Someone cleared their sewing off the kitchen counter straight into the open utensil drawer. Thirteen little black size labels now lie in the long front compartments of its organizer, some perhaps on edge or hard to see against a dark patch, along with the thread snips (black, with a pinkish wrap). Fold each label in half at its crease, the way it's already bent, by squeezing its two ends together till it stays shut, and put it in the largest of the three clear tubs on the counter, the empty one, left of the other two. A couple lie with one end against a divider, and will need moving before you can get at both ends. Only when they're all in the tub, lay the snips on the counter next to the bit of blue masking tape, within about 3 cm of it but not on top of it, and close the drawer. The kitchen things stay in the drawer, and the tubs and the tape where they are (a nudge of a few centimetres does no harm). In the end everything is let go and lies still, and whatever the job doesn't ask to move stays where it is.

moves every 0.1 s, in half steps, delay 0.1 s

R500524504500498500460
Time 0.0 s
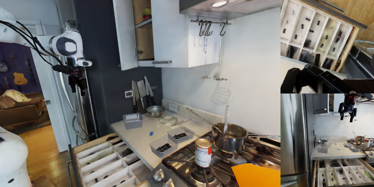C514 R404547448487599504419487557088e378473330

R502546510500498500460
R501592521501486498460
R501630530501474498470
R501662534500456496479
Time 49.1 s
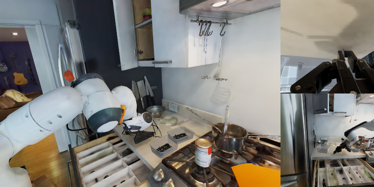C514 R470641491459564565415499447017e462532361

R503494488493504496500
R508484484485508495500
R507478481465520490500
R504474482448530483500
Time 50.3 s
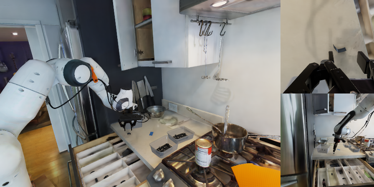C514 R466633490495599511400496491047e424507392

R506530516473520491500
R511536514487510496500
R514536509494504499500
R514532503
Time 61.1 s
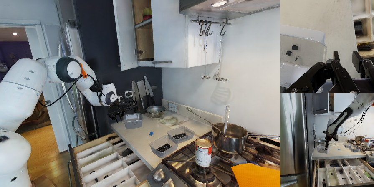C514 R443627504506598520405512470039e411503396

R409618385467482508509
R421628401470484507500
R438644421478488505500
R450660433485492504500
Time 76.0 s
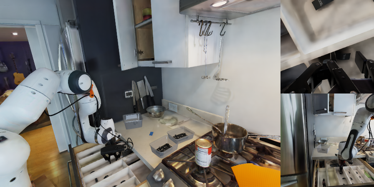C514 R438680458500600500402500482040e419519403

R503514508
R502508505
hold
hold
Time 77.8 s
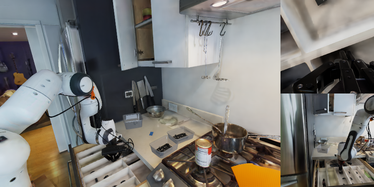C514 R438682460500600500402500482006e419521404

R499500497499500502495
R499500497499500502495
R499500497500500500495
hold
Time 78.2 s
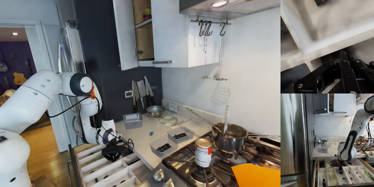C514 R438682459500600500402500483006e419520404

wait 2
R499476502
R501450503
R507402512
R514360522
R525330539505502498495
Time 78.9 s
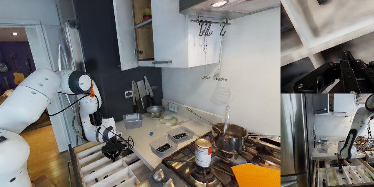C514 R439675462500600500402500483006e418515400

R534316552509502495495
R544320564515504492495
R549332573520506490495
R554350586527508486495
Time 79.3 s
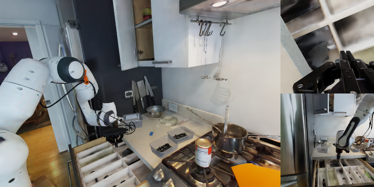C514 R447648472505600507401506484006e415502392

R556364599529510485495
R566380617535512484495
R577390633538514481495
R588410648538514481495
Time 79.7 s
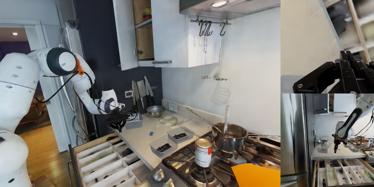C514 R456627487513597522402515491006e413496388

R595426657536512480495
R598460673532510480495
R604490684529510481495
R600542682525508485495
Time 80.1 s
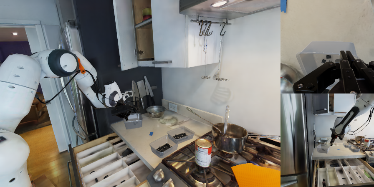C514 R470615505522591535403524499006e415502392

R594580677520506487495
R577604649513502491495
R561612626510502494495
R543594594507500495495
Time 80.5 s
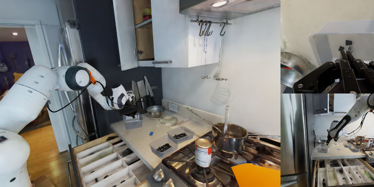C514 R480626523526588540404527503006e419518402

R530570575507500495495
R523546558506500496495
R517530546506500496495
R513516537
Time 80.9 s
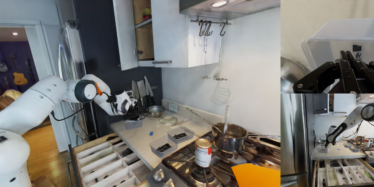C514 R483635529527587541404528503006e422531407

R509510531
R505506527
R504504524
R502506523
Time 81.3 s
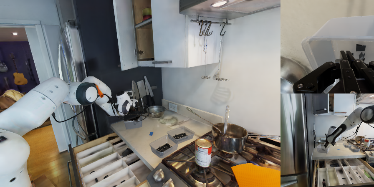C514 R484636530527587541404529503006e422534407

R501506521
R501506521
R498504517
R498500513
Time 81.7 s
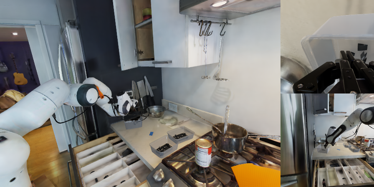C514 R485637532528586542404529503006e422536408

R498496508
R499496502
R501496498
R503498495
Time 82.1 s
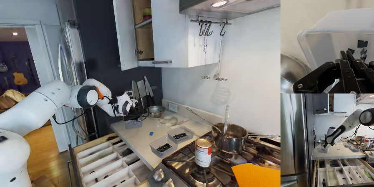C514 R484637533528586543404529504006e422538408

R501500494
R500500496
R497500496
R497500496
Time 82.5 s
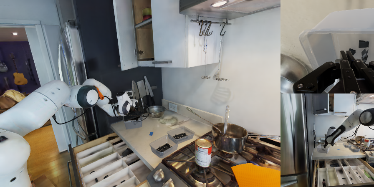C514 R485637533528586543404529504006e422538408

R497498496
R497498496
R499498497
R499498497497500501514
R499498497497500501511
R495476493500500500509
R490452488
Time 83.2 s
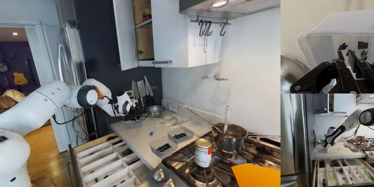C514 R485637533528586542404529504016e422536408

R470420465
R449396440
R419398402495496502500
R394408370492494503500
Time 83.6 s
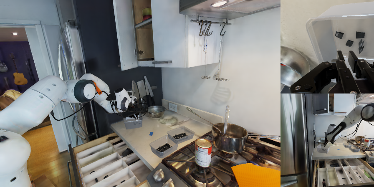C514 R481625530528586543405530503016e419525405

R376440344486488506500
R366468328481482506500
R361498321474472507533
R359514324471466508533
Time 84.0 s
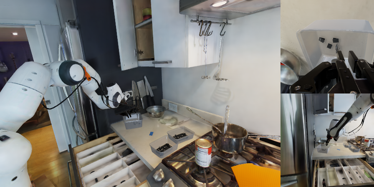C514 R465619512523590537404526494019e413505396

R360530331469460509529
R366538337467456508520
R374546343467454508510
R380552348467454508500
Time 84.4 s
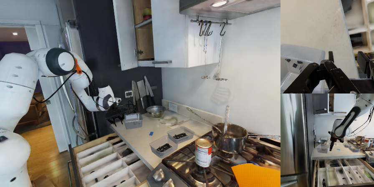C514 R445626490511596524406518473048e410495387

R386562355467454508500
R390568362470456507500
R394576370472460507500
R398584377477464506500
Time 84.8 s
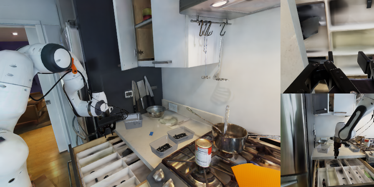C514 R428638470503600508413506452048e409492385

R403594384483472503500
R407606394489478504500
R411622408497486501500
R416636417500492500500
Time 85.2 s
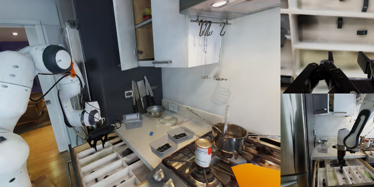C514 R415652452500600499419499442048e407495388

R430638434
R438636450
R456618472
R470600488
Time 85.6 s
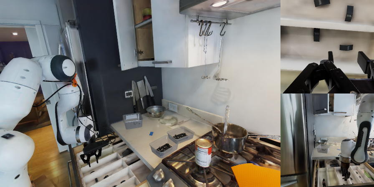C514 R406671441500600497420498440048e404504398

R482570505506500501500
R489550514506500501500
R490532520506500501500
R489524519506500501500
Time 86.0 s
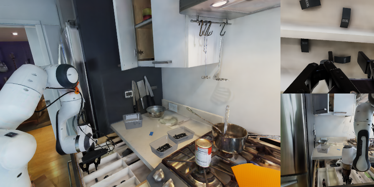C514 R406680439501600497420499441048e402512405

R487516518506500501500
R484512514506500501500
R485508513505500503500
R483508512505498503500
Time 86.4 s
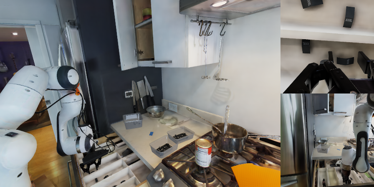C514 R406681440501600497419499441048e402513406

R485506513505500503500
R485506513505500503500
R487506509
R490506506
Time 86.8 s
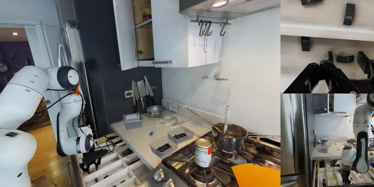C514 R405682441501600499420500441048e402514406

R494504504
R495502502
hold
hold
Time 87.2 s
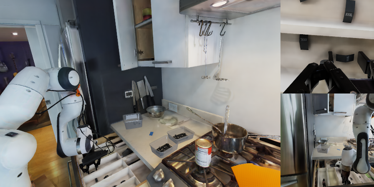C514 R404683441500600500420500441048e402515406

hold
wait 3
R501498498500500500460
R501500498500500500460
R501500498500500500460
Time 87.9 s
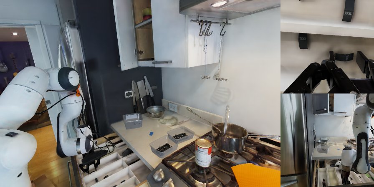C514 R404682442500600500420500441034e402515406

R501500498500500500466
R501500498500500500476
R501500498500500500485
R501500498500500500495
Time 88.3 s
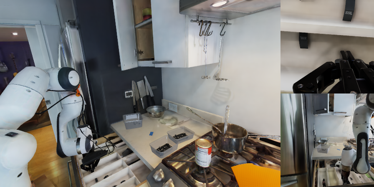C514 R404682442500600500420500441006e402515406

R501500498500500500495
R501500498500500500495
hold
R503476499
R504452502
R517406515
R527364527
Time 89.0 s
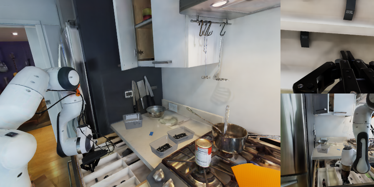C514 R404680443500600501419500441006e404511404

R548334543500502500495
R565318554500504500495
R580324564505514503495
R583338572508524506495
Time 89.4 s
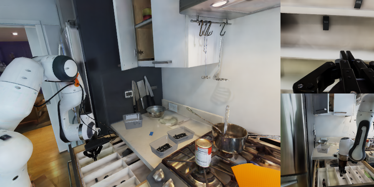C514 R412658454499600504416501446006e409499392

R586358584514536509495
R584374597516544512495
R585390608520552514495
R586400615521558517495
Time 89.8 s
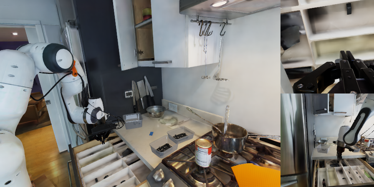C514 R427637468497599514406502467006e412491382

R588410625523564518495
R589416632523568520495
R589430641525568521495
R590444649525566521495
